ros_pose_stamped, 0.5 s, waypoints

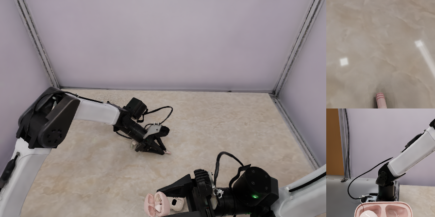R 48 -3 221, -16 97 16, 99 17 -1, 49. L 350 13 13, -23 -79 -57, -96 27 1, 13. Camera -146 -6 657, 75 2 -66, 3 -100 0
right_pose: {position: {x: 0.0484, y: -0.0035, z: 0.2210}, orientation: {x: -0.420, y: -0.493, z: -0.490, w: 0.583}}
right_gripper: {position: 0.0493}
left_pose: {position: {x: 0.3496, y: 0.0131, z: 0.0131}, orientation: {x: 0.538, y: -0.705, z: 0.275, w: 0.370}}
left_gripper: {position: 0.0134}

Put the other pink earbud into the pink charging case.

right_pose: {position: {x: 0.0485, y: -0.0034, z: 0.2208}, orientation: {x: -0.421, y: -0.494, z: -0.489, w: 0.583}}
right_gripper: {position: 0.0381}
left_pose: {position: {x: 0.3256, y: 0.0216, z: 0.0918}, orientation: {x: 0.522, y: -0.744, z: 0.262, w: 0.325}}
left_gripper: {position: 0.0090}
